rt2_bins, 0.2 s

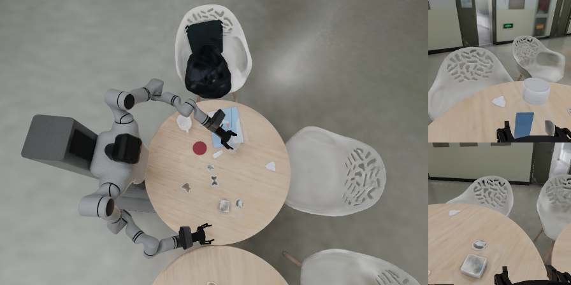R 431 -317 143, 79 23 -57, 28 -96 1, 66. L 522 172 200, 77 -36 -53, -43 -90 0, 60. Camera 445 -219 1503, -2 28 -96, 100 8 0

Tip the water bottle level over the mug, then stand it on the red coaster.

0 128 128 128 128 128 128 0 128 127 127 128 128 128 178
